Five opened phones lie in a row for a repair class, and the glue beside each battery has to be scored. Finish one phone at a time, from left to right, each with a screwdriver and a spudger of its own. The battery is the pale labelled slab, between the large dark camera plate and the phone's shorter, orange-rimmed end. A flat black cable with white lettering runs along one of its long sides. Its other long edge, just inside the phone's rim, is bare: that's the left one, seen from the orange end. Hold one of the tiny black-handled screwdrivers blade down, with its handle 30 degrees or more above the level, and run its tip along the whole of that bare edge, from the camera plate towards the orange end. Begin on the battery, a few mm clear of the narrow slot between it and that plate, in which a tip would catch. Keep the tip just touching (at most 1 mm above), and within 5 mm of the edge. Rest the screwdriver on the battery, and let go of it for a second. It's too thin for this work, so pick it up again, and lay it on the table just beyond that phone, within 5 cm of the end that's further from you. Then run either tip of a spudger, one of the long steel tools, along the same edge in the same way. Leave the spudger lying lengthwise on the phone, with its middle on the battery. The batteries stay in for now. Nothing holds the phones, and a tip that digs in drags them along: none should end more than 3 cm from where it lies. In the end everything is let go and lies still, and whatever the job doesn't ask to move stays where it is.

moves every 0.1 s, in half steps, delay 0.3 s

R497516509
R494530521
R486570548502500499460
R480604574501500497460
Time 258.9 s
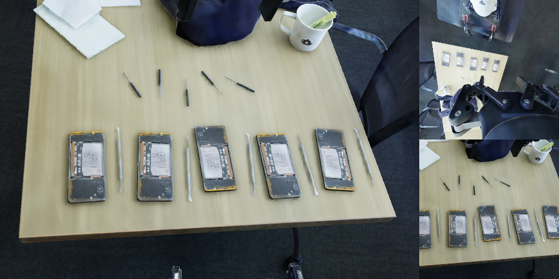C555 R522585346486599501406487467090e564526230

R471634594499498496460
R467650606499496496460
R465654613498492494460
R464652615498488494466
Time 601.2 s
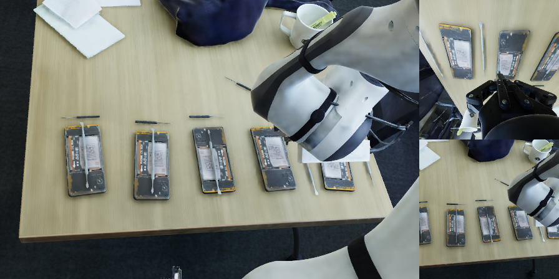C555 R584702395496596527401500484004e580548323

R498500504
hold
R498500504
hold
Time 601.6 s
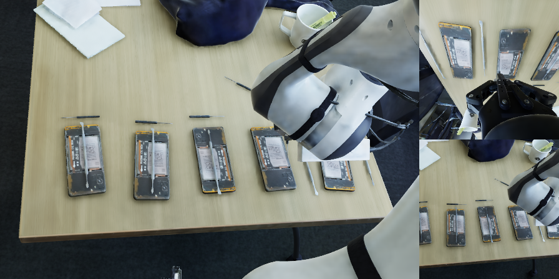C555 R584702396496596527401500484004e579548323

R501500504
hold
R501500504
hold
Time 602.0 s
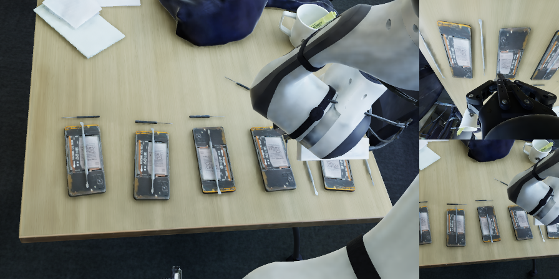C555 R583702396496596527401500484004e579548323

R498500504
hold
hold
hold
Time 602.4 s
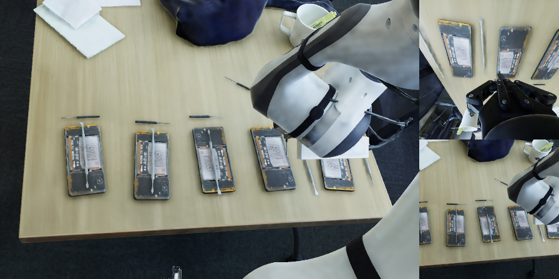C555 R584702397496596527401500484004e579548323

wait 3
R501500502
R499500503
R501500504
R499500506
R498500504
R499502503
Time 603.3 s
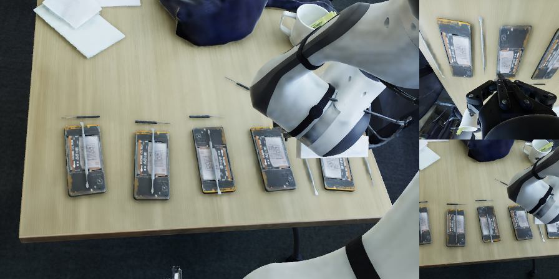C555 R583702397496596527401500484004e579548324

R499502503
R501500504
R501500504
R501500504
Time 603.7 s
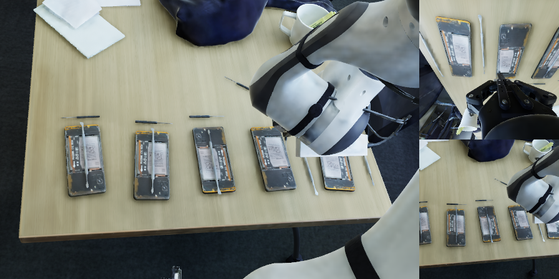C555 R583702398496596527401500484004e578548324

R498500504
hold
R498500504
hold
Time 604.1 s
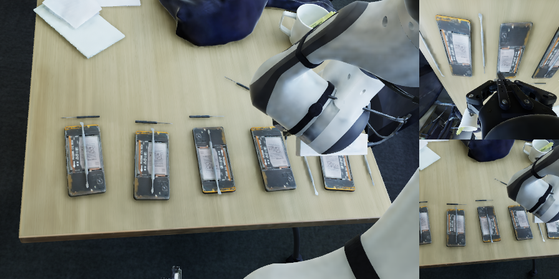C555 R583702398496596527401500484004e578549324

R501500504
hold
R501500504
hold
